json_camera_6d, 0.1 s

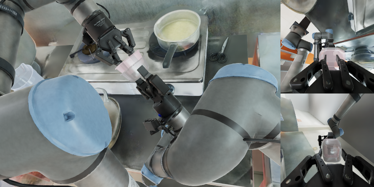R -12 -67 683, -67 -73 -13, 33 -13 -94, 69. L -30 -88 680, 64 76 13, 69 -64 33, 36. Camera 843, -27 -55 -79
{"right": {"position": [-0.012, -0.067, 0.683], "rotation": [-0.672, 0.666, -0.323, 0.325, -0.126, -0.937], "gripper": 0.069}, "left": {"position": [-0.030, -0.088, 0.680], "rotation": [-0.336, 0.122, 0.934, 0.692, -0.641, 0.333], "gripper": 0.036}}

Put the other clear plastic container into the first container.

{"right": {"position": [-0.012, -0.067, 0.683], "rotation": [-0.672, 0.667, -0.322, 0.325, -0.125, -0.938], "gripper": 0.069}, "left": {"position": [-0.036, -0.095, 0.679], "rotation": [-0.335, 0.124, 0.934, 0.692, -0.641, 0.333], "gripper": 0.037}}
